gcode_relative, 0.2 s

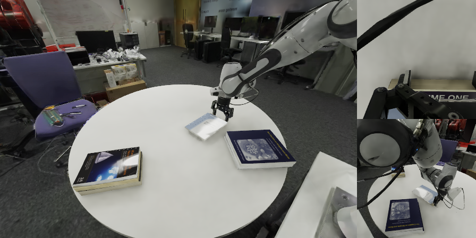R 635 -196 9, 0 7 -100, -100 2 0, 87. Camera 228 464 562, 63 -50 -60, -64 -77 -3

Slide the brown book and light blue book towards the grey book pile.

G91 G1 X-0.6 Y19.8 Z0.4 A0.0 B0.0 C0.0 S87.6
